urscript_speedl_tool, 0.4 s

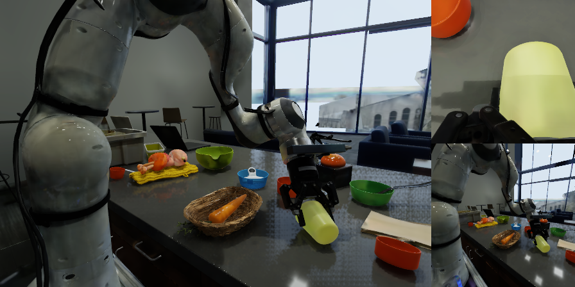R 239 306 510, 6 77 -64, -99 0 -10, 70. Camera 342, 0 20 98, 100 2 0

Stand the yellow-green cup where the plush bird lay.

speedl(in_tool([0.107, 0.003, -0.135, -0.08, -0.09, -0.05]), a=5)
rq_move(167)
